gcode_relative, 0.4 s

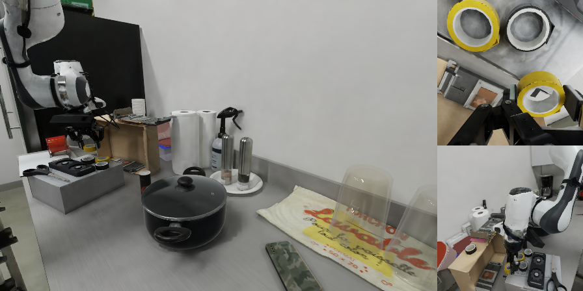R 497 373 144, 13 19 -97, -79 62 1, 50. Camera 270 -605 441, 68 67 -30, 71 -70 3

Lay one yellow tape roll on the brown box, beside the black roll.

G91 G1 X7.0 Y64.0 Z84.7 A-0.1 B0.0 C-26.0 S10.7
